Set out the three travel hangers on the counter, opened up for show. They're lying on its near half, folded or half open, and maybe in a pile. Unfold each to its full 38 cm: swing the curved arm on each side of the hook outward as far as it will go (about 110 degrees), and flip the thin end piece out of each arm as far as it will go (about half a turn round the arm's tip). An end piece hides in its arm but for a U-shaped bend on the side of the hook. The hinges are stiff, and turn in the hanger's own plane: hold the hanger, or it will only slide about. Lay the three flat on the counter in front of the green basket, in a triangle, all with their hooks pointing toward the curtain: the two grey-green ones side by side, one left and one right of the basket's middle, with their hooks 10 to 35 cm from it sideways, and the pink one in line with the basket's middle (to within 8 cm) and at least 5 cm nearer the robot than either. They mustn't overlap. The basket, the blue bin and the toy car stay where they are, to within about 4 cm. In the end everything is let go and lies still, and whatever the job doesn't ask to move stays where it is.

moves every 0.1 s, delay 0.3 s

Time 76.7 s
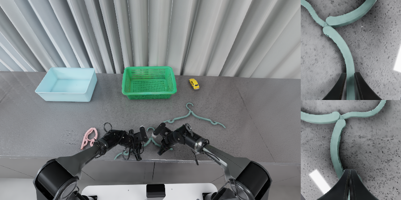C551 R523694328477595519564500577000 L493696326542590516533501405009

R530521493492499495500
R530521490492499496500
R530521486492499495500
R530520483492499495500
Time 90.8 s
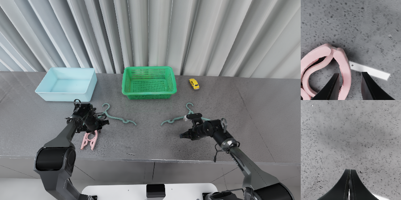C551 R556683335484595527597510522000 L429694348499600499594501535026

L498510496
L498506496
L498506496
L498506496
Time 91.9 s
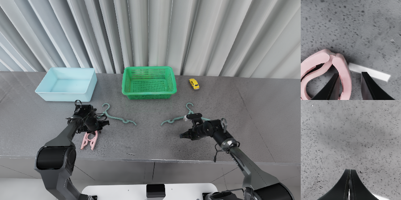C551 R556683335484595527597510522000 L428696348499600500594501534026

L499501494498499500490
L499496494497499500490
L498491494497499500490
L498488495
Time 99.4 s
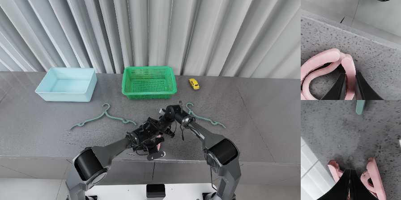C551 R511694342465593494583528452000 L501696322499600502406500465011

R536505489491530499500 L494497504499467499490
R534505488490532499500 L491497506499460499490
R528506491490532499500 L489497507499455499490
R524506493489533499500 L487497508500451499490
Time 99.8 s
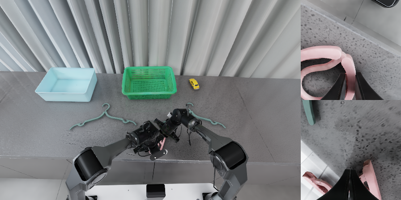C551 R520695339464593496571524434000 L502696322499600502414500449011

R519506494489534499500 L486497508500448500490
R516507493488535499500 L485497508499446500490
R511507494489530501500 L483497509500446499490
R507508495491524502500 L482497509500446500490
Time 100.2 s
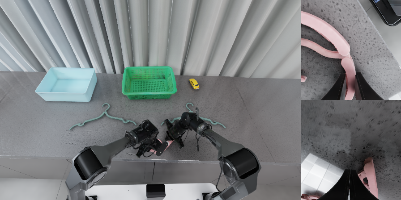C551 R528695335464593499543516411000 L501696323499600502446501416011

R503508495494514503500 L482496509500449500490
R499508494496507504500 L482496511500452500490
R495508492497503505500 L482496512501456500490
R492508490497501506500 L482496512501458500490
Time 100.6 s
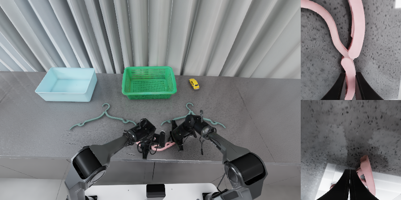C551 R530694333463593501514507401000 L499696325498600501499501400011

R489508489498500505500 L484496511501462500490
R487509488498500505500 L484496511501464500490
R485509488498500504500 L485496510501469500490
R483509488498500504500 L486496510501472500490
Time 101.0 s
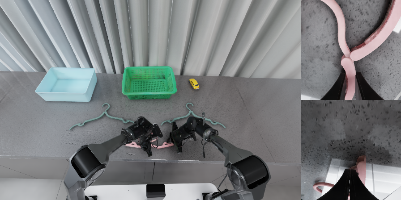C551 R528694331457590502510506401000 L497696327498600500544501410011

R484509489498500503500 L488496508501482500490
R485509490498500503500 L490496506502489500490
R491508494 L491496505502494501490
R495507497 L492496505501496501490
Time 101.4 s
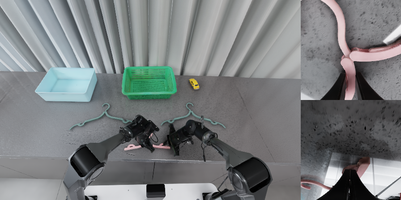C551 R523694327451587502509507401000 L494696329498600499569501428011

R503499505 L492497504501497501490
R507490513 L492498504501497501490
R499488512 L493500504
R489492506 L495501503
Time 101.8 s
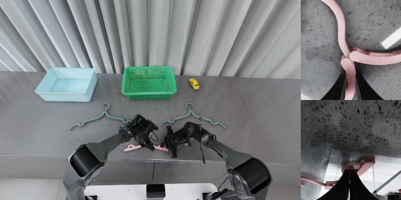C551 R520693326449586501509507401000 L494696330498600499573501431011

R480500500497500498500 L495501502
R476505498496500498500 L495501502
R484509498496500498500 L495501502
R493510500497500498500 L495500501
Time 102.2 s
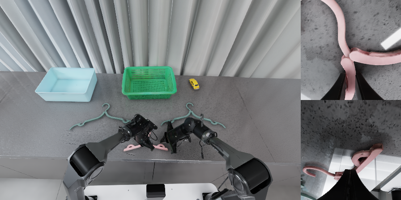C551 R518688329448585503508509401000 L493696330498600499574501433011

R499510502 L495501501
R500510503 L495501502
R500510503 L496500501
R500510503 L497500501
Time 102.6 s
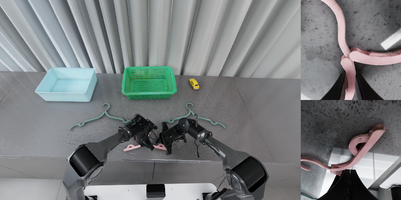C551 R513687327448586501509507401000 L493696330498600499574501433011

R500507502
R500504501
hold
hold
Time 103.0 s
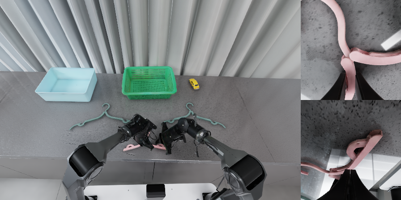C551 R513689328450586500509506401000 L493696331498600500574501433011

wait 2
R500506498
R500511496 L501499500
R501516497
R501518498
R506522493497500498500
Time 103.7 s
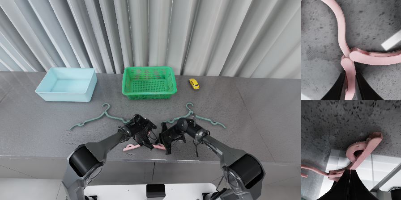C551 R513690328450587500510505401000 L492696331498600500574502433011

R512527486494499494500
R512525486494499494500
R512524487494499494500
R513523492495500494500
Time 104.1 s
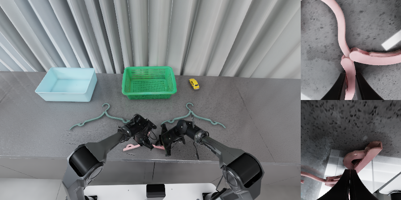C551 R513693327450586500510506401000 L492696331498600500574502433011

R516522496495500494500
R519522500495500495500
R522522504495500495500
R527522507495500495500
R527520505496499495500
R527520500495497495500
R527519497495497495500
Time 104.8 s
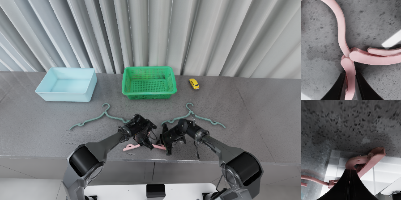C551 R515694330450587501508505400000 L492696331497600500574502433011

R527519494494497495500
R527518491494497496500
R516507496497498499500
R506495501500499501500
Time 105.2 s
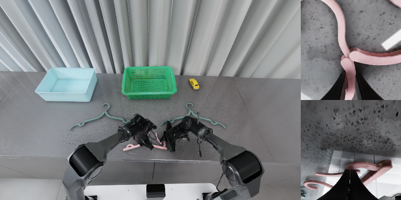C551 R520694333450587501508506400000 L492696331497600500574502433011

R500487497
R497479493
R484479496
R472483500
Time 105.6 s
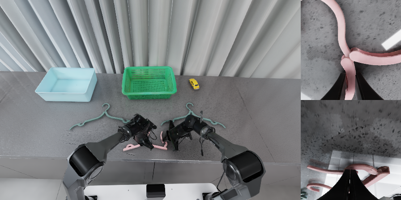C551 R523694334450587500509506401000 L492696331497600500574502433011

R467491505
R467500506
R480511505
R491517503
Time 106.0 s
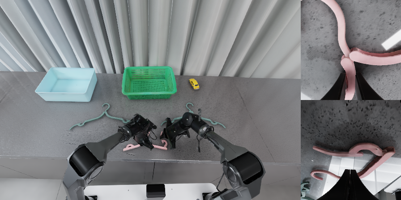C551 R517688335450586501509507401000 L492696331497600500574502433011

R498518502
R500518501
R509511504508493499500
R518505508514486497500
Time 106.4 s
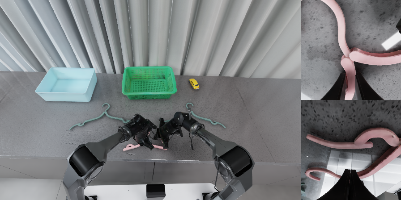C551 R511692336451587499510504401000 L492696331497600500574502433011

R524500512520478494500
R529499513524474491500
R534500509525470488500
R538501505526467486500
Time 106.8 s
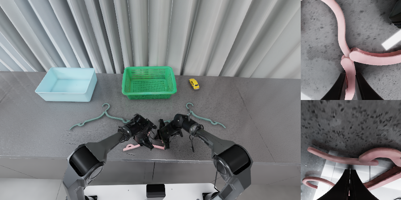C551 R513696337452588501519511402000 L492696331497600500574502433011

R542501498525464484500
R544502492524462483500
R541503487521460481500
R536504484519459480500
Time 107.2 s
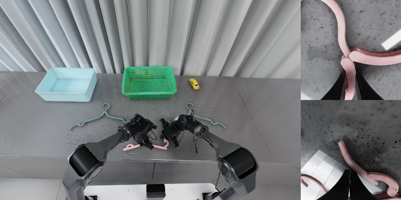C551 R522696339460591508552530420000 L492696331497600500574502433011

R531504477517458480500
R527504470515457480500
R520504465511458481500
R515505462509458481500
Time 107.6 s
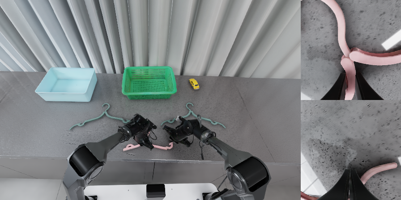C551 R533696334472595513585531458000 L492696331497600500574502433011

R509506461505460483500
R505507461503462483500
R500508464501466485500
R497508466500469487500
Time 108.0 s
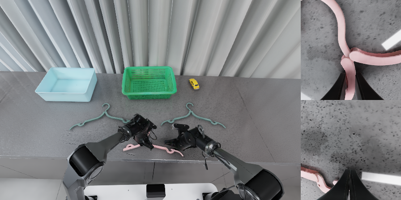C551 R538696323483597515598517504000 L492696331497600500574502433011

R500508475498480490500
R504508482497489493500 L501500502501497498490
R507507488497495495500 L502500504502494498490
R507507489497497495500 L502500504502494498490
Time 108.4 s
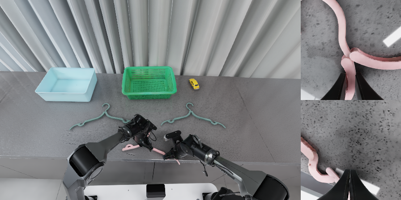C551 R536696314490598515592504539000 L492696330495600498571502430011

R507507489497497496500 L502500504502495498490
R507508489497498496500 L502500504502495498490
R506507490496498496500 L502500504502496498490
R506507490496499497500 L502500504502496498490
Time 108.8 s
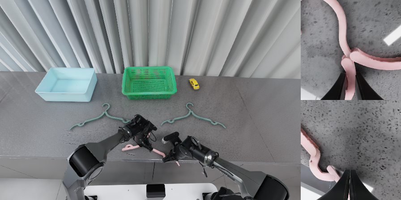C551 R535696313491598515590502544000 L491696329495600498571502430011

R506507490496499497500 L502500505502496498490
R506507490496499497500 L502500504501496498490
R506507491496499497500 L502500504501496498490
R509500494496499497500 L502500504501496498490
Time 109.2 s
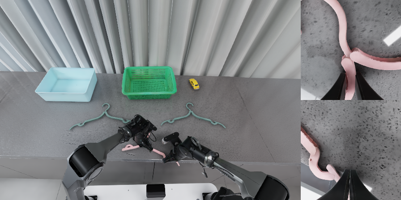C551 R536696313491598515590501544000 L491696329495600498571502430011

R512493498496499497500 L502500504501496498490
R514485502497499497500 L501500505502496498516
R513479507 L501499505502497499516
R509484507 L500488503503500498512
R506491509 L499478495502506498500
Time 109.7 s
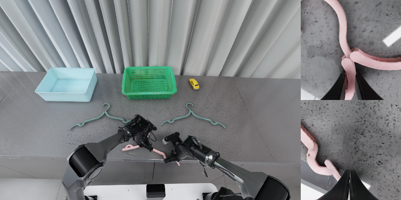C551 R538695312493599512589501545000 L492696330496600499573502432012

R504496507 L499470494504507497500
R503496506 L499464493505507496500
R493495509503495502540 L499474494504507497500
R483493513505489505540 L499485494501507499500
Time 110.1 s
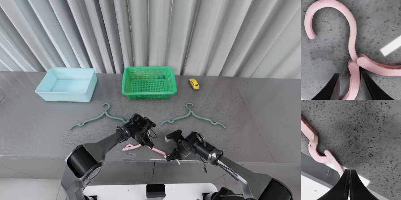C551 R540691312494599509589501546000 L492693332500600504578502438025

R463492519510478509534 L487494493502510498500
R446492524514469513514 L473498491503513496500
R435495528518464515500 L465501489509515491500
R431496529521463515500 L465502490514515485500
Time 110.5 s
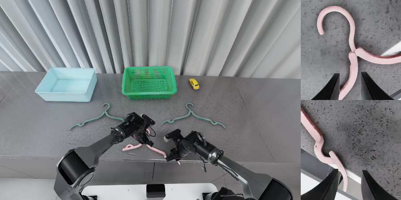C551 R537689313490599510585503552035 L492686332505600509578502438025

R442497527520470513500 L480506493512513489474
R453497525518477511500 L494508497507511494474
R471502520512488508500 L504509499503508498488
R483507516509495506500 L505510499502507499500
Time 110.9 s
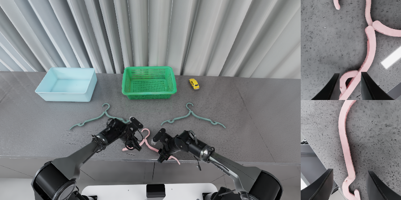C551 R519690318471594516559504581043 L479687329516597517574499433019

R491510514506499505500 L505507498501507500500
R495514512505501503500 L505505499501507500500
R496510511505501503500 L505503499501507500500
R496506512505502503500 L505503498501507500500
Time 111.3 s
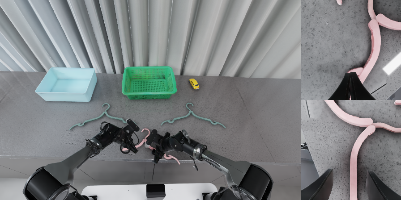C551 R510693320463591518545500590043 L478689329520596520572500431000

R496501511505501503493 L505503498500506500500
R498501510504501502493 L505503498500506500500
R499501509504501502484 L504502498500505500500
R500501509504501501488 L503502499500504501500
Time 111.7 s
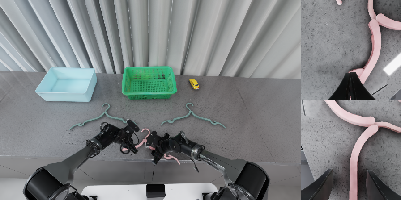C551 R509696321461590519544500590042 L478689329520596520572500430000

R500501510504501501485 L501502500
R500501510503502501491 L501502500
R501501509503501501489
R502501506502501500493
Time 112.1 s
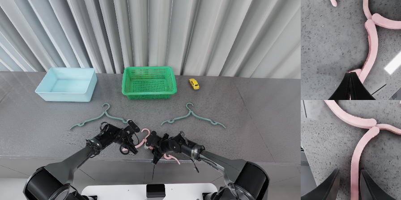C551 R509696321461590519544500590025 L479690329521596520569500427000

R502501504501501500485
R502501502500501500487
R502501501500501500492
R502501501500500500492
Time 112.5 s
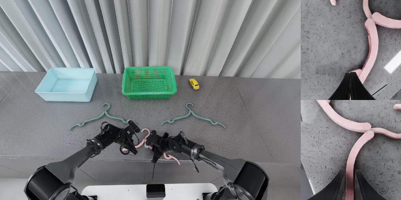C551 R508696323460589522545498589011 L479690328521596519568500427000

R501501500500500499492
hold
hold
hold
hold
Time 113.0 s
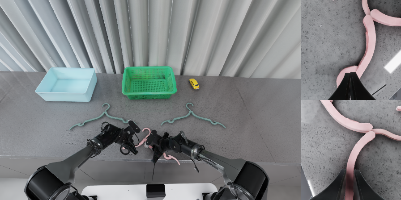C551 R508696323460589522545498589009 L479690328521596519568500427000

hold
R500500499 L501501502
R499499499 L503502503
L505505504
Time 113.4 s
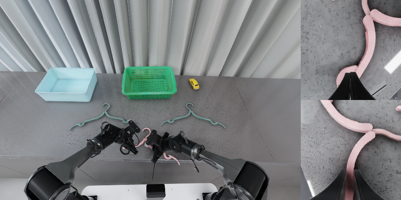C551 R509696323460589523546498589009 L479690328521596519568500427000

L506508505
L504512505
L502514504
L495520494497500502500
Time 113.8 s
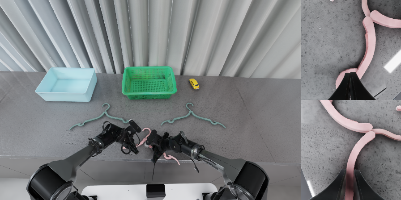C551 R509696323460589523546498589009 L480691329521596519568499427000

R499500498 L488526483492501506500
R499500498 L488522483492501506500
R499499498 L489520483492501505500
L487519487493501505500
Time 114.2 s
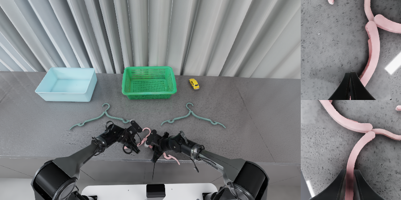C551 R509696324460589523546498589009 L481694331521596520569500427000

L484518492493500505500
L481518496493500505500
L478519499493501505500
L475519499492501505500
L474520497492501505500
L473519493491501504500
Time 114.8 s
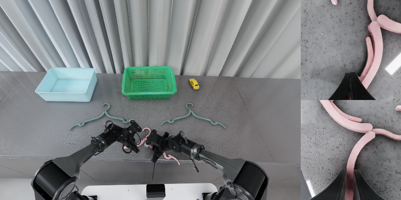C551 R509696324460589523546498589009 L480694332521596520569500427000

L472519490491501504500
L473519486491502504500
L474518483491502503500
L484506489495501501500
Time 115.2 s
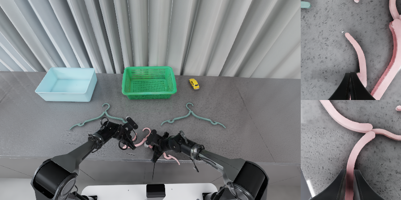C551 R509696323460589522546498589009 L475694336521596521569501427000

L495494497500500499500
L501486495
L504478493
L518479497
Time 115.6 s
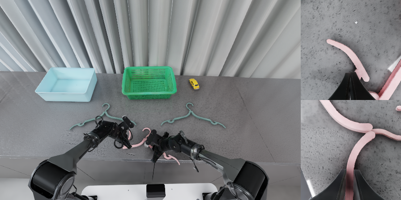C551 R509696323460589522546498589009 L470694337521596521568501427000

L531484500
L537493502
L536501503
L522510502
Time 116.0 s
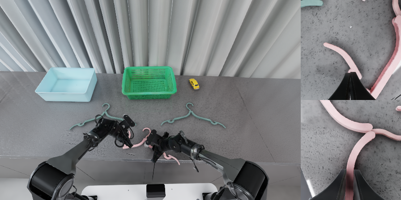C551 R509696323460589522546498589009 L474689337521596520568500427000

L509516500
L501517501
L499517500
L489511505500498500500
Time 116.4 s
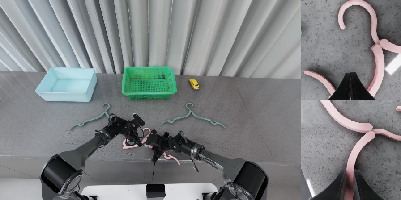C551 R509696323460589522545498589009 L484690338521596519568500427000

L479505509499496501500
L472502512498494501500
L468501512497493502500
L465500506496492502500
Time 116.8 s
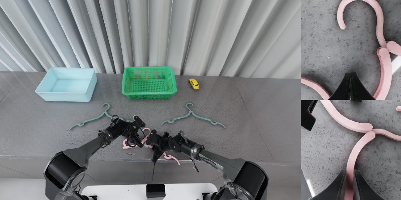C551 R509696323460589522545498589009 L484695339520596519569500428000

L462500502496491502500
L459501493495491503500
L457502484495491503500
L458504474494490504500
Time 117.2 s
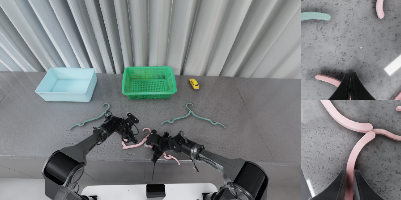C551 R509696323460589522545498589009 L475696343517597519575499434000

L461504468494490504500
L468505463494490504500
L473506459493490504500
L481507456493490503500
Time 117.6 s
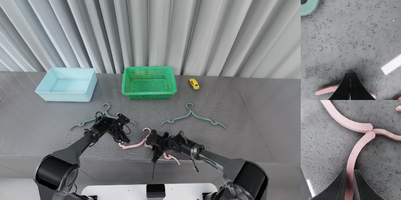C551 R509696323460589522545498589009 L463696340514598517582499443000

L486507455493490503500
L492507457493491503500
L497507459493492504500
L498507469494495503500
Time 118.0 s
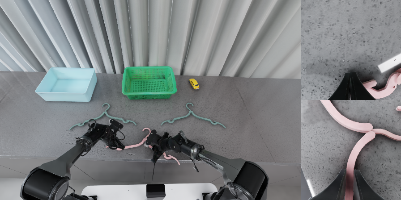C551 R509696323460589522545498589009 L456696330510598516588499452000

L497508478494498503500
R500500502 L497508483494500502500
R500500503 L497508485494500502500
R500500502 L497509485494500502500
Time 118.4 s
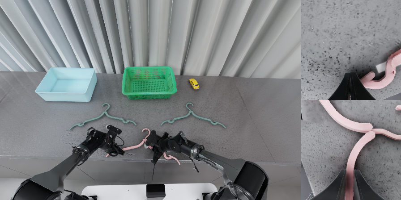C551 R509696323461589522543497590009 L456695323507598516591501460000

R500500502 L497509485494500502500
R500500502 L497508486494501502500
R500500502 L497507487494501502500
R500500502 L497507488494501502500
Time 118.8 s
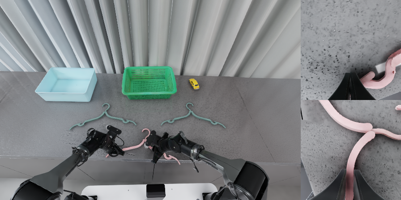C551 R509696323461589522543497590009 L456695323506598516592501460000

R500500502 L497507488494501502500
R500500502 L497507488495501502500
R500500502 L497507489495501502500
R500500502 L497507489495500502500
R500500502 L495499493495500501500
R500500502 L493491497495500501500
R500500502 L490485502495501502500
R500500502 L490480508496500501500
R500492502 L484471508505496500500
R499484499501497499492 L479463507515492499500
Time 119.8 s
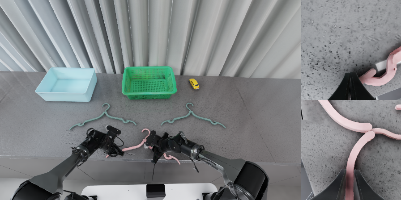C551 R509696323461589522544497590009 L455695321505599513592501460000

R506483510501491499492 L467454502530485498500
R513481523502486499492 L457450496540479497500
R518484533503481499492 L452452496547476494500
R518490534503480499492 L452452499552475492500
